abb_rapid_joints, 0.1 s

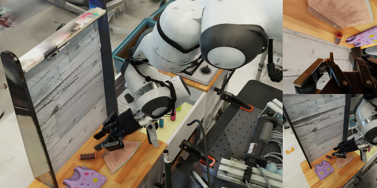R joints 37 59 -21 -108 144 133 -151, 615 230 77, 55 56 -62, -71 71 0, 45. Camera -5 795 1050, 45 -58 -68, -79 -62 0
MoveAbsJ [36.8,59.3,-20.7,-108.0,143.8,132.7,-151.0], vmax, fine, tool0;
g_MoveTo 44.8;

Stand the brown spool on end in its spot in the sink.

MoveAbsJ [36.8,59.5,-20.7,-107.7,143.8,132.8,-150.8], vmax, fine, tool0;
g_MoveTo 44.9;
